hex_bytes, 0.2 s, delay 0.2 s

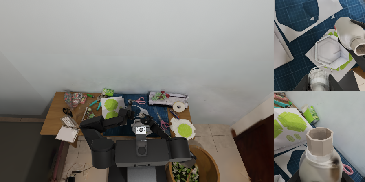R 66 1218 589, -68 12 73, 61 -46 64, 40. L -24 1152 552, 28 91 29, 93 -18 -31, 24. Camera 1354, 2 82 57, 100 -2 0

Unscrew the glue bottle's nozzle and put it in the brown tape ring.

7DB81F7EB7D3801847FFF7B27428048137BB7F0FFF
